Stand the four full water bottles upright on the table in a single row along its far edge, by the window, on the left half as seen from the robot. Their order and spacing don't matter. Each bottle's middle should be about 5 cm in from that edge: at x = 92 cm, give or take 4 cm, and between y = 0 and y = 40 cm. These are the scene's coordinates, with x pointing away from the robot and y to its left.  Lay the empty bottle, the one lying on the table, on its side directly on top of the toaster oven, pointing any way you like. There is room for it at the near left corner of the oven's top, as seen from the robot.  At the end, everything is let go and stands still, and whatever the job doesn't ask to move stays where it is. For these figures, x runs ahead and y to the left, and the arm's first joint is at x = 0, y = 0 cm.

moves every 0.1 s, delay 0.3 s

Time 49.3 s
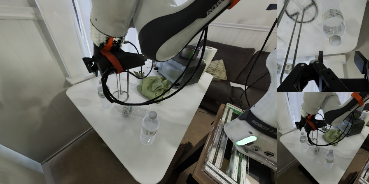C539 R463555342466584542422500437058e586446301

R497500500
R498501500
hold
hold
hold
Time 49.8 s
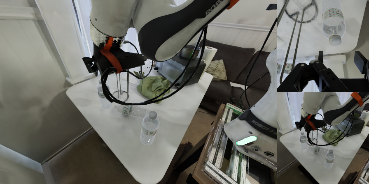C539 R463555342466584542422500437058e586446301

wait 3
R496510504
R492521508
R487536513
R483548517
R482546516
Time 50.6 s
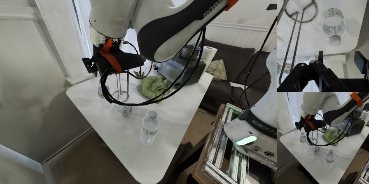C539 R462556343466584542423501437058e584447300

R483540513
R486524507
R490511502
R493501499
R496497499
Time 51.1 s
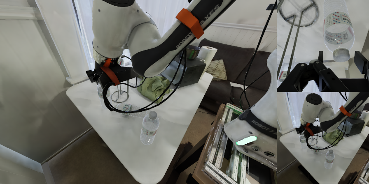C539 R459572349467584542423502436058e574453300

R498497499
R499498499
hold
hold
hold
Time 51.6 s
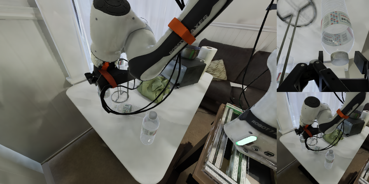C539 R457572349466584543422501437058e572456300

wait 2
R502497499
R504496499
R504496499501499500460
R504496499501499500460
R504496499501499500460
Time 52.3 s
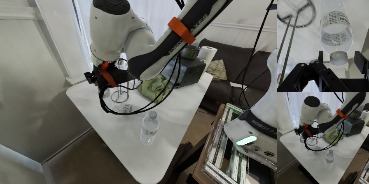C539 R457572349466584542422500437058e572455300

R505496499501499500460
R505497499501499500464
R505499498501499499470
R505499499501499500471
R505499500501500500471
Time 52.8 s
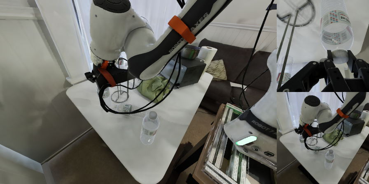C539 R456571348466584542422500437029e572455300

R505499500
R504499501
R503499501
R501499501
R500495501
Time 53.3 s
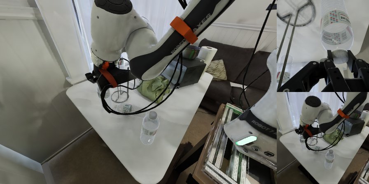C539 R457571348465584542423501436029e573455299

R499490501
R499479501
R498468502
R493458506500499500490
R489451509
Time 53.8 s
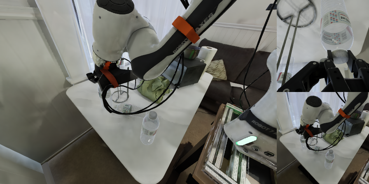C539 R459571348466584542423500437029e574454300

R489460507
R489472505
R489483502
R489490500
R489492500
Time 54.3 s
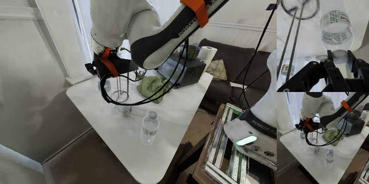C539 R459560351466583543422501437029e578451301

R489492500
R489491502
R491493502
R494496502
R497500501
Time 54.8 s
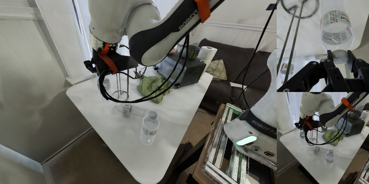C539 R457559350466584542423500436029e579450302

R499502500
R500503500
R499503500
R499503500
R499502500
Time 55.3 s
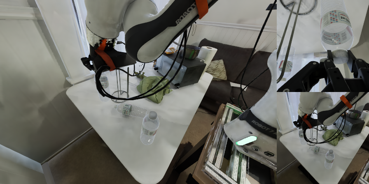C539 R456557351465584542423500436029e579450302

hold
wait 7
R494498508500498501490
R488496515500497501490
R475492532500494501490
R465490546501492501490
